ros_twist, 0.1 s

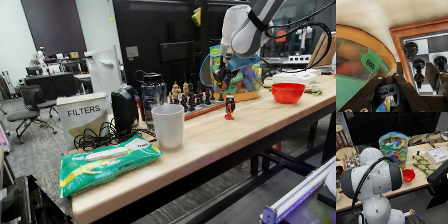R 530 -96 109, 38 -24 -89, 23 96 -15, 39. Camera -66 584 277, 82 -47 -31, -52 -85 -9

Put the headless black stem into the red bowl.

twist: {linear: {x: 0.028, y: 0.012, z: -0.001}, angular: {x: 0.04, y: -0.07, z: -0.04}}
gripper: {position: 0.039}
